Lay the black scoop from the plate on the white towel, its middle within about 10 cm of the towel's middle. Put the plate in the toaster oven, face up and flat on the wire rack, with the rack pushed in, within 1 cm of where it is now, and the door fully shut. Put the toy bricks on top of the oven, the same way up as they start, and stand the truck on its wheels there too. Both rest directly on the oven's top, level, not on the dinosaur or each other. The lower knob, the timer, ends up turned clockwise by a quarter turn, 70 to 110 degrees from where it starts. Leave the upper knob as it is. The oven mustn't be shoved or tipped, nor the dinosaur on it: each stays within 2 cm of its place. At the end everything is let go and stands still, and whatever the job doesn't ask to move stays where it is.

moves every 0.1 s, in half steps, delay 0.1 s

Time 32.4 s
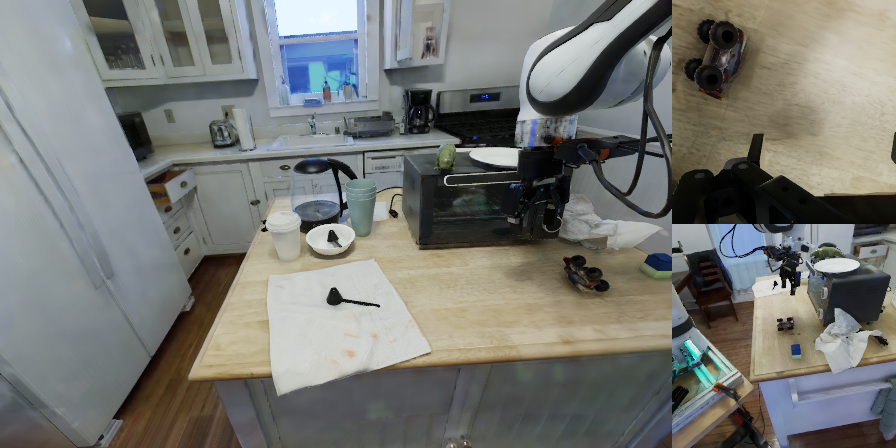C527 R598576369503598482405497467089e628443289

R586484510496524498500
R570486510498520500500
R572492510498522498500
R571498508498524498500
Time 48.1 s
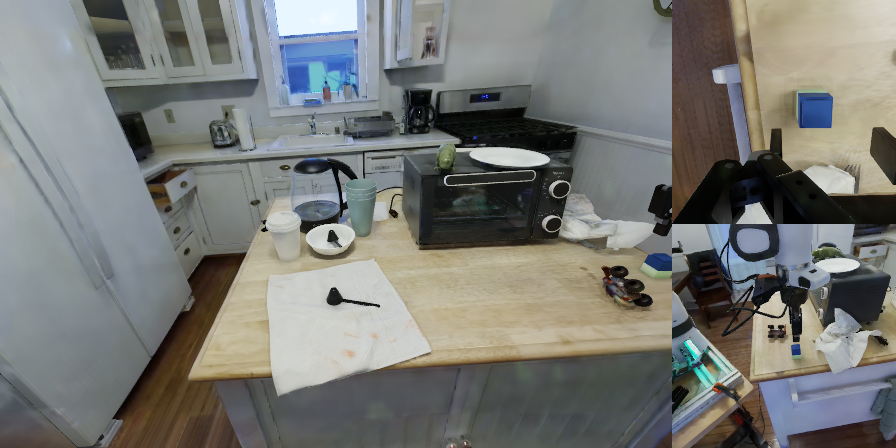C527 R668580367500600497400500505066e646440281

R498496500
R498496500
hold
hold
hold
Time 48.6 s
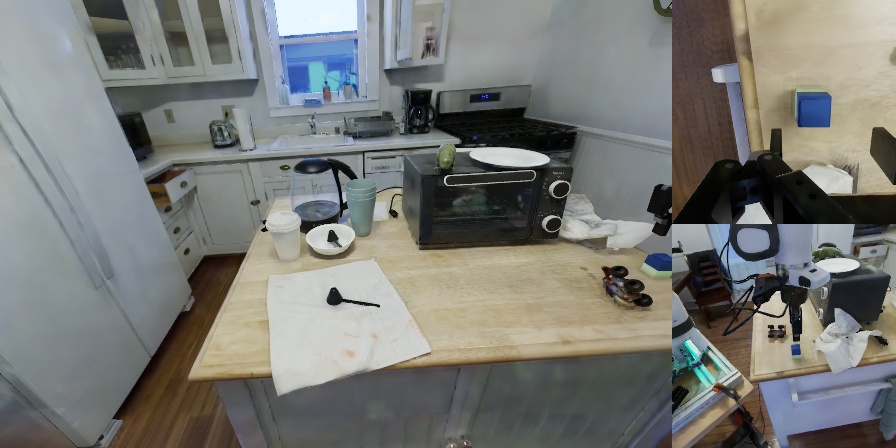C527 R668580367500600498400500504066e646440281

hold
hold
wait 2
R500530498
R500554498
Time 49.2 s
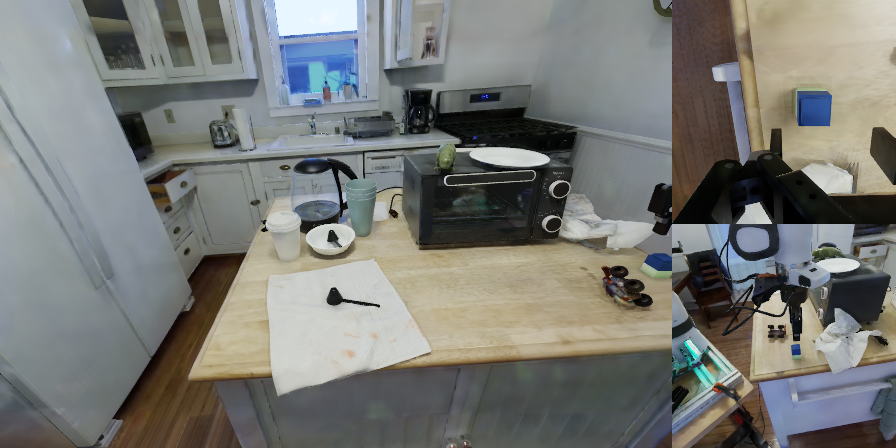C527 R668580367500600498400500504066e646440281

R500554500
R500568504
R501568508
R501568510
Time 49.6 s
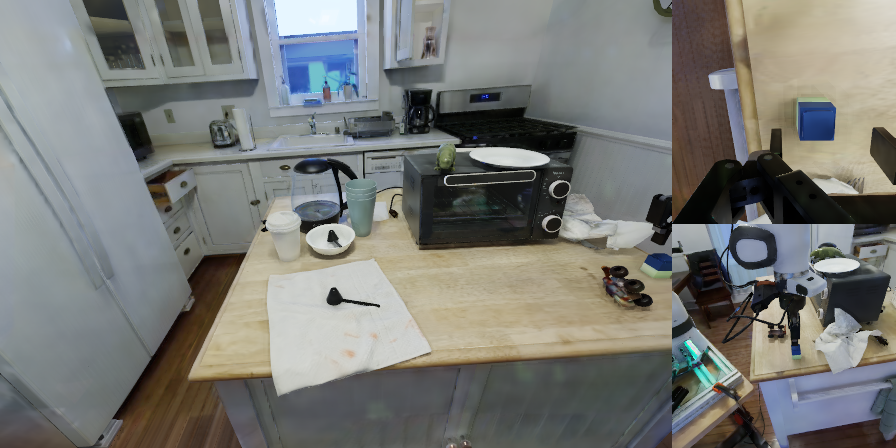C527 R668587366500600498400500505066e644441286

R501560510
R501554510
R501546510
R501540512
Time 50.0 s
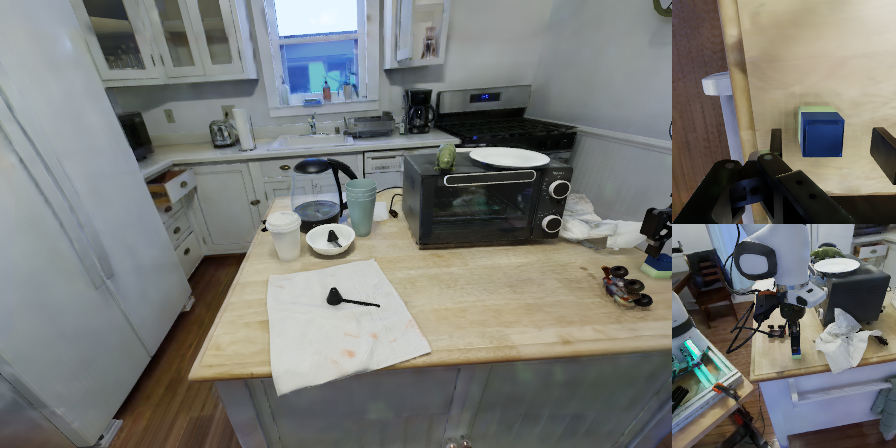C527 R667593366500600497400500505066e642443292

R503532512
R503532512
R505532511
R505528511
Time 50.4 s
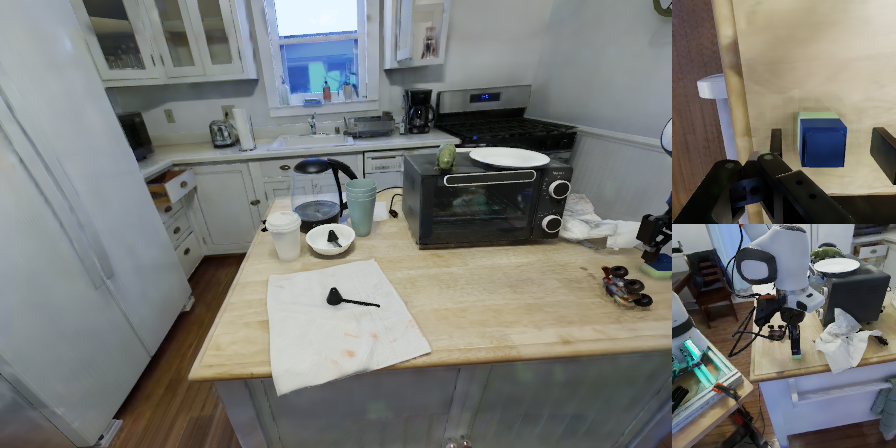C527 R667596365500600497400500504066e641444294

R505528511
R505528511
R506524513
R506520513
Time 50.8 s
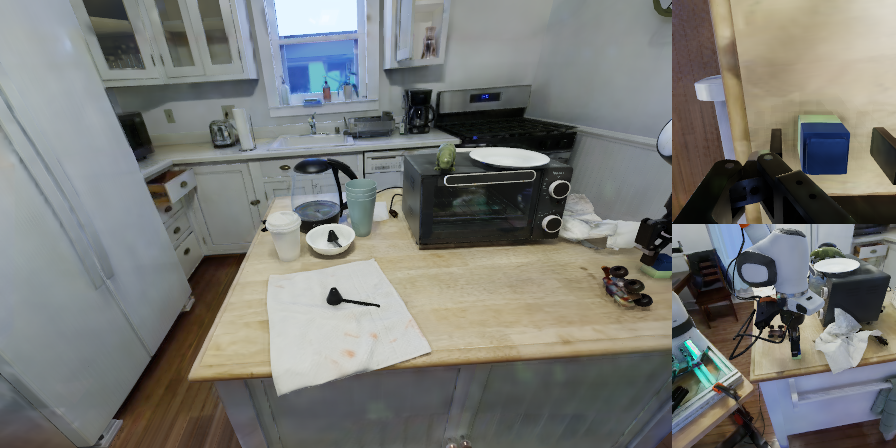C527 R667598365500600497400500504066e641445296

R506518513500500502460
R506516513502500502460
R506514515502502502460
R506514513500502502460
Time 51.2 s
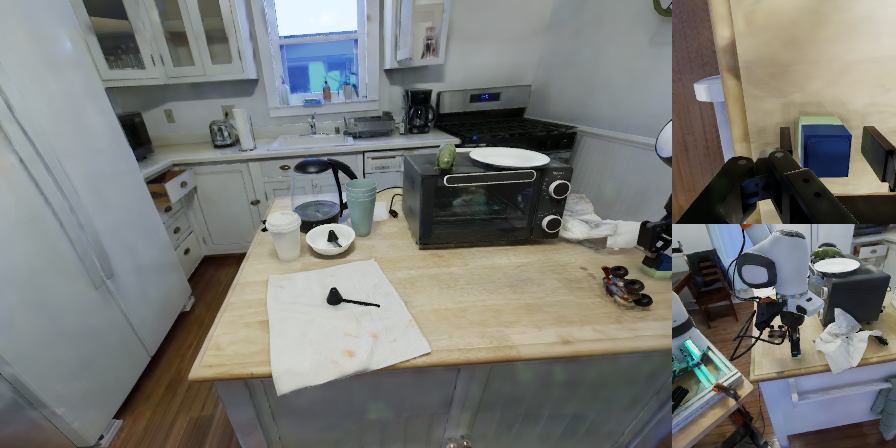C527 R667598366500600498400500504045e641445297

R505514511500500500460
R503512510500500500465
R502510504500500500469
R502510500498500500469
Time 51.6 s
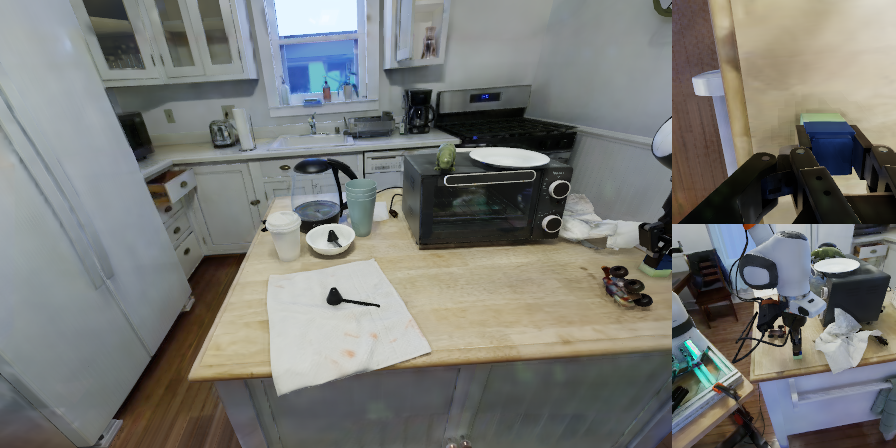C527 R668599367499600499400499505032e641446298

R502510500498500498469
R502510498
R502510498
R502510498
R502510498
R502510498
R502510498
R502510498
R502510498
R502510498
R502510498
R502510498
R502510498
R500480498
R500450498
R495408511498490500490
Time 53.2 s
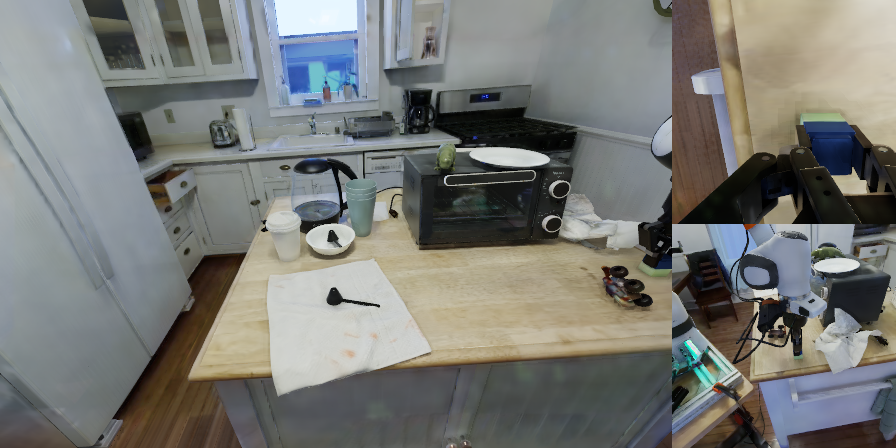C527 R668598368500600499400500504032e641445296

R486370520496482502490
R471350544498478504490
R462346559498476504490
R456360574498476502490
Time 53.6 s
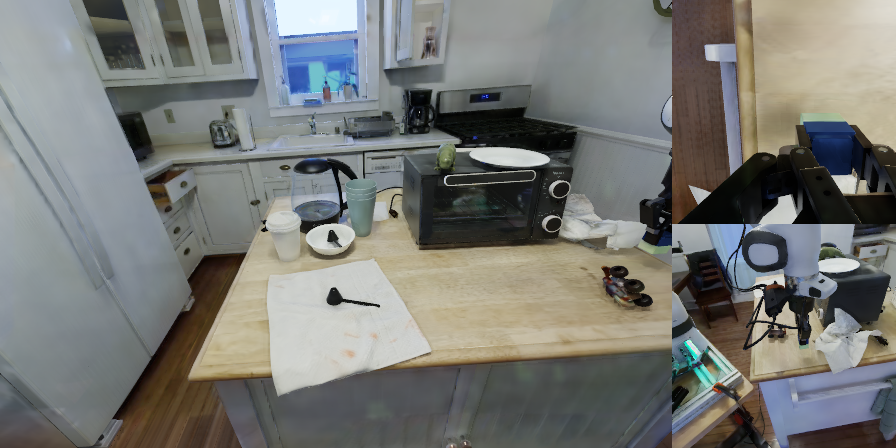C527 R666582376499600499400499493032e643442290

R455376582496474500490
R454390590494472499490
R454398594494470499490
R453404600496470496490
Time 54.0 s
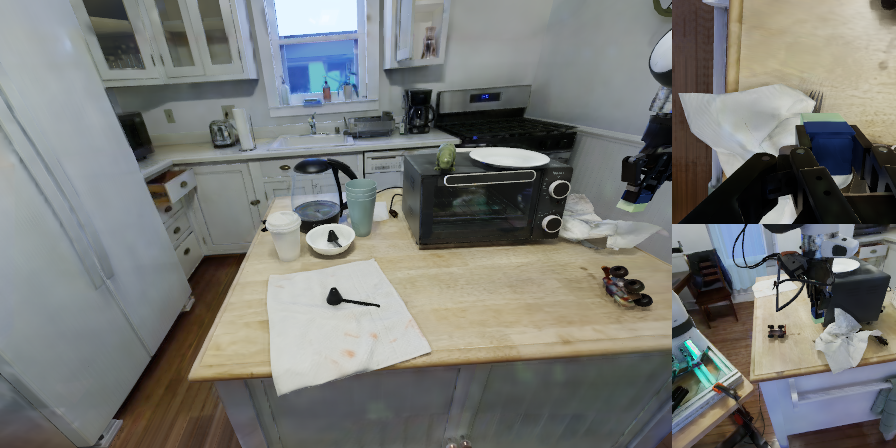C527 R659564390497600500402497480032e642441287

R452410604496472496490
R446412607496472496490
R444414609496472496490
R440416612496472496490
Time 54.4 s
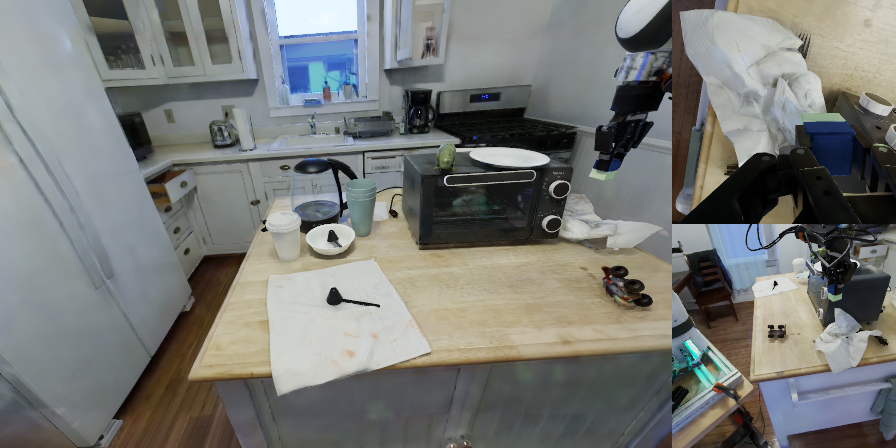C527 R650551406498600501406499465032e639444293

R438418612496472496490
R443428601496474496490
R450438592493476495490
R455444584493478495490
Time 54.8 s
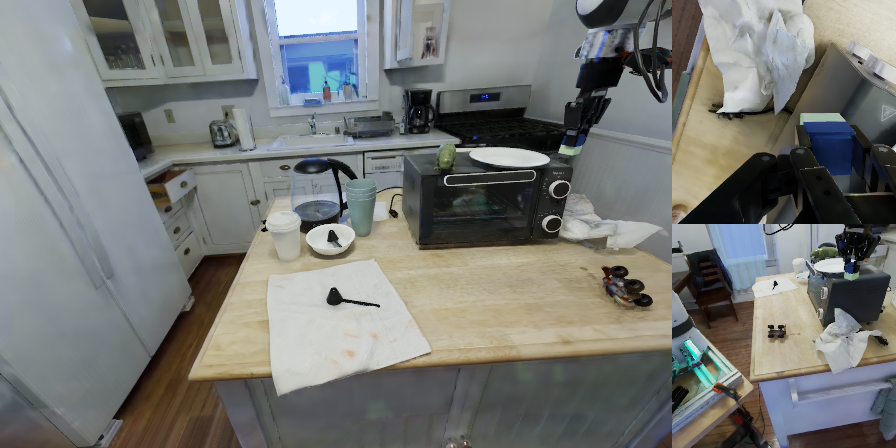C527 R641541421498600501412499452032e635448302

R472460558493484495490
R472464558496484496490
R469466562496482496490
R462462571496478496490
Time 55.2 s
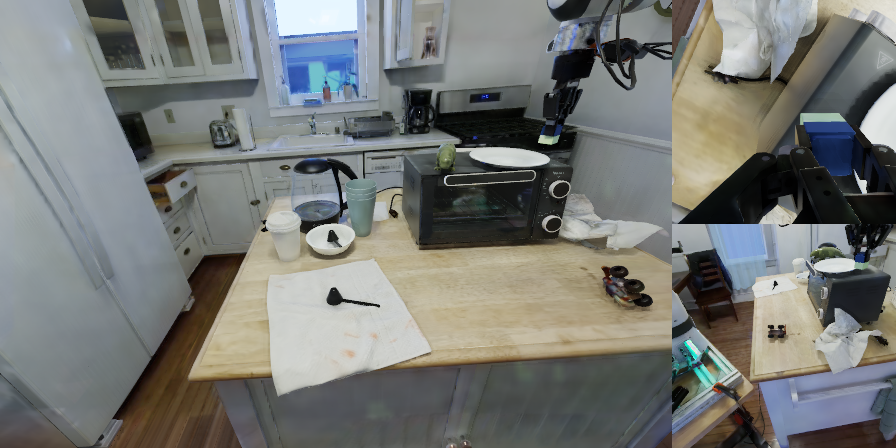C527 R634537430499600501417500444032e632455311

R472468556496484496490
R476492551496480496490
R481512544496478496490
R483520540496478496490
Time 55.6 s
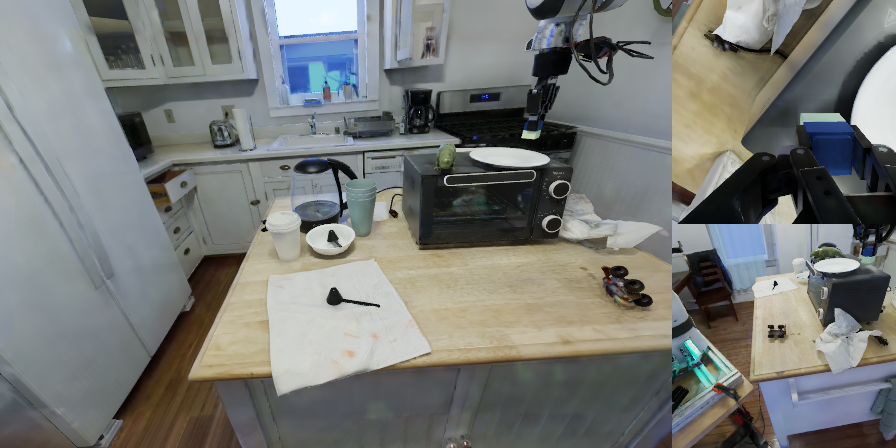C527 R628537439500600500425500434032e630461318

R489512529496484496490
R496512517496490496490
R503508506498494498490
R506504499
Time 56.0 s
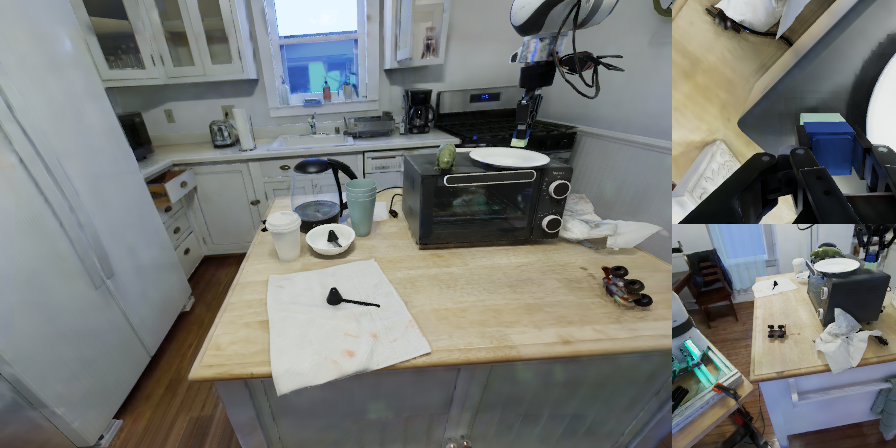C527 R626543443501600499430500429032e629467323

R506502497
R506500499
R504496500
R504496500
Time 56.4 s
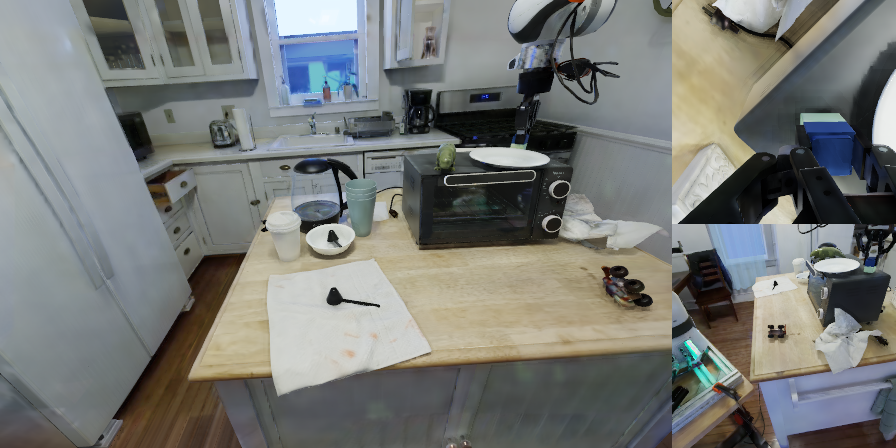C527 R626546442500600498431499428032e629468324

R504496500
R506496497
R506498497
R506496495
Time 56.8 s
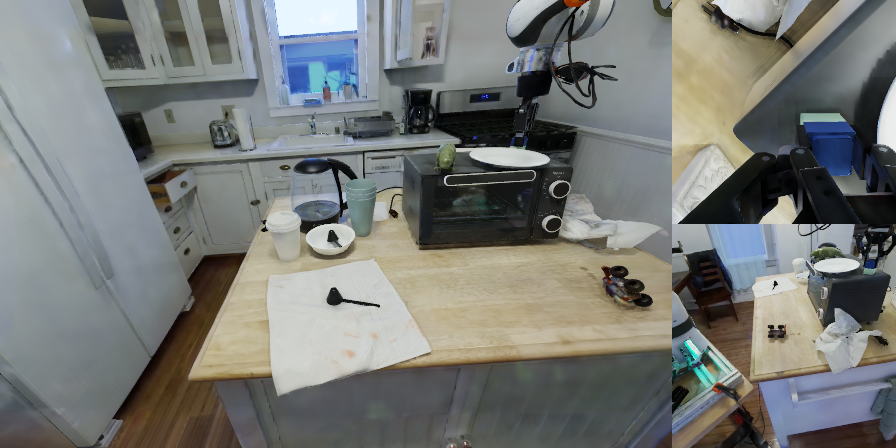C527 R626547443500600498431499428032e629468325

R506496495
R506496495
R506496495
R506496495
R506496495
R505496493500502498521
R505496493500502498521
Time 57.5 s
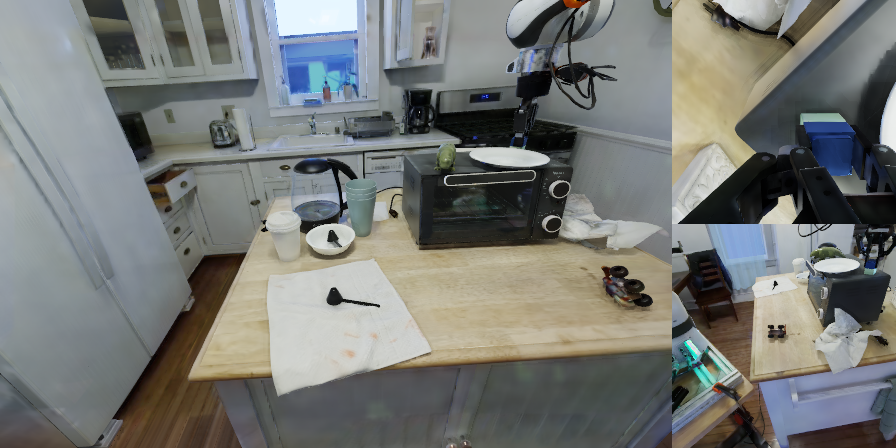C527 R626547443500600498431499428032e629468325

R505496491500502498521
R505494493500502498515
R503490494500500498506
R504486496
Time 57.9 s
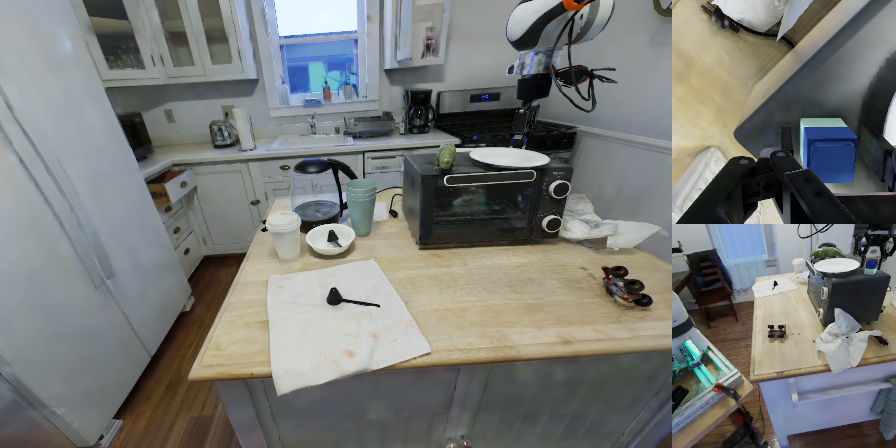C527 R627548443500600498431499428053e629468325

R504488496
R504492496
R504496496
R502500496
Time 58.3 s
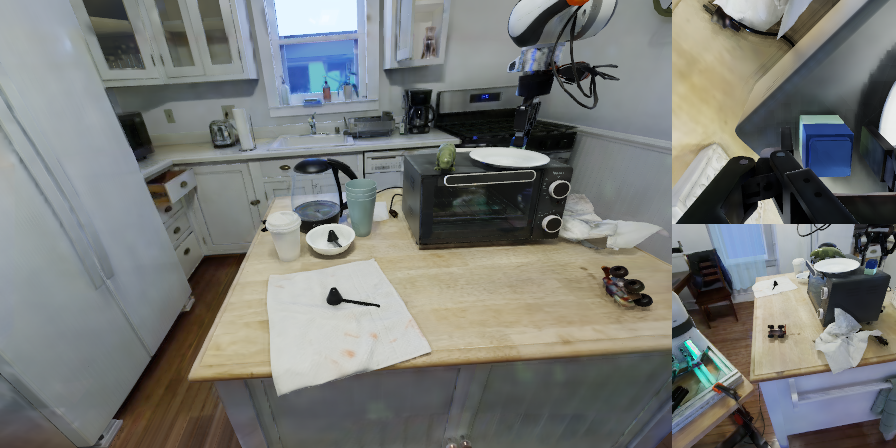C527 R627546443500600499431499428053e629467324

R502502496
hold
hold
hold
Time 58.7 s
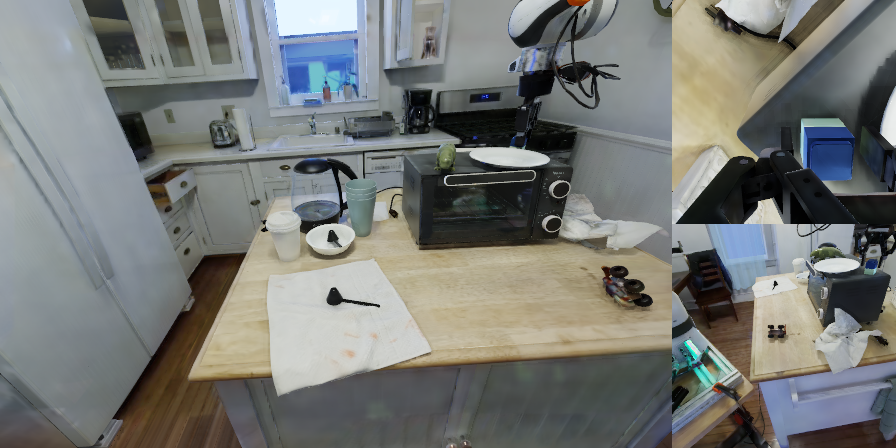C527 R627547442501600498431500428053e629467324

hold
hold
hold
hold
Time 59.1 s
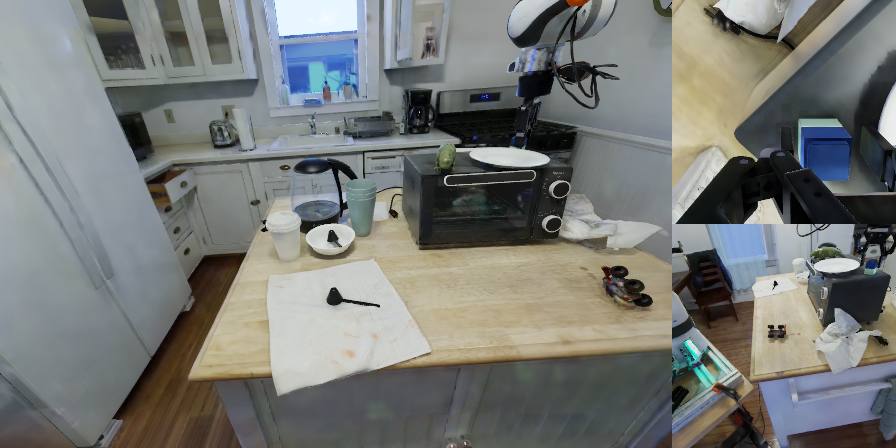C527 R627547442501600498431499428053e629467324

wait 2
R500470502
R500442504
R487406493502490498474
R476382485504478498474
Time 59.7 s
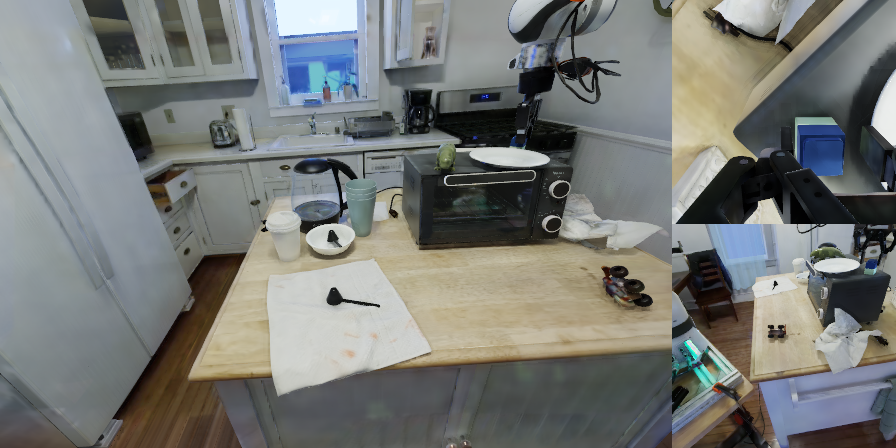C527 R626542441502600497431499428050e629466323

R458402467504470496476
R440430451504464496486
R431460440502464496494
R427488430500464496500
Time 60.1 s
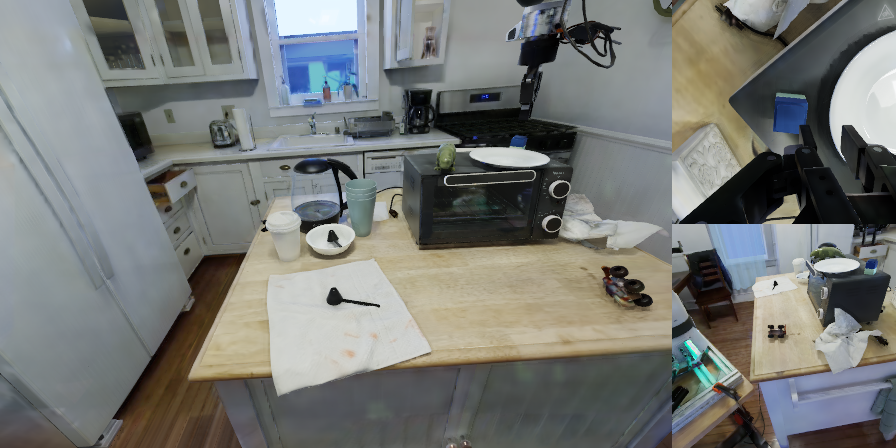C527 R619527437505600500441503420027e627460317

R429502426500466498500
R431508427502466498500
R433512427504466500500
R433514427504466500500
